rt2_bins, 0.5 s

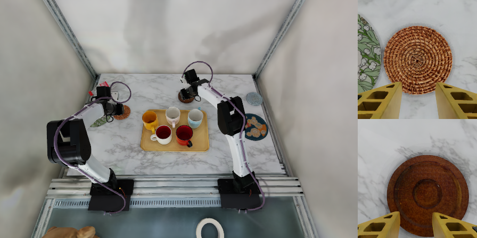R 532 -63 55, 48 22 -85, 41 -91 0, 31. L 404 337 72, 50 4 -86, 8 -100 0, 30. Camera -109 -6 852, 50 -1 -86, -1 -100 1

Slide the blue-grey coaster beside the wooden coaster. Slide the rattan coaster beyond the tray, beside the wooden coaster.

0 124 73 134 130 129 103 172 128 128 128 128 128 128 172
